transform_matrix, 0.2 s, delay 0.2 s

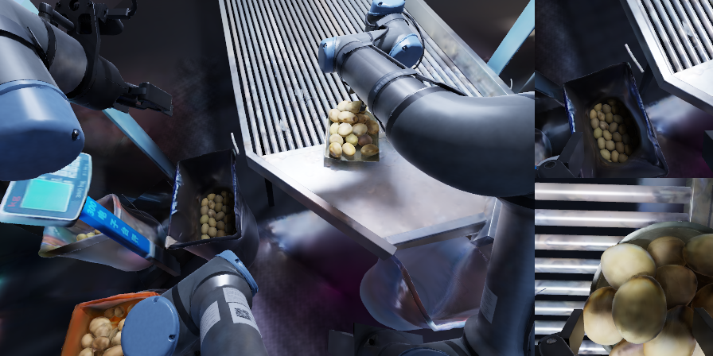R 752 -155 115, 0 -1 -100, -93 -38 1, 82. L 370 306 418, 46 -2 -89, -1 -100 2, 87. Camera 67 -1 755, 47 14 -87, 16 -98 -7
right matrix: 0.377 -0.926 -0.004 0.752 -0.926 -0.377 -0.006 -0.155 0.004 0.006 -1.000 0.115; gripper: 0.082
left matrix: 0.887 -0.005 0.462 0.370 0.005 -1.000 -0.021 0.306 0.462 0.021 -0.887 0.418; gripper: 0.087

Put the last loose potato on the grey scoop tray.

right matrix: 0.530 -0.848 0.001 0.753 -0.848 -0.530 -0.005 -0.155 0.005 0.001 -1.000 0.147; gripper: 0.081
left gripper: 0.088
